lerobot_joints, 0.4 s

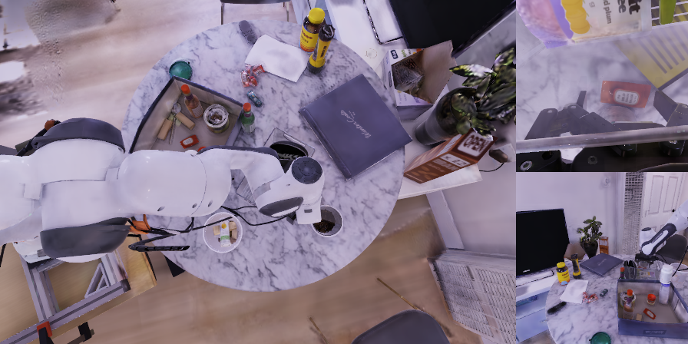R joints -21 57 0 -83 -18 147 61, 680 -289 24, 6 -21 -98, 92 38 -3, 88. Camera 500 -288 942, 10 20 -98, 90 -44 0
{"j1.pos": -20.7, "j2.pos": 57.2, "j3.pos": -0.3, "j4.pos": -82.7, "j5.pos": -18.1, "j6.pos": 147.0, "j7.pos": 60.6, "grip.pos": 100}

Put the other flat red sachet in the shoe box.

{"j1.pos": -21.8, "j2.pos": 60.2, "j3.pos": 0.5, "j4.pos": -79.4, "j5.pos": -17.4, "j6.pos": 148.0, "j7.pos": 59.4, "grip.pos": 100}
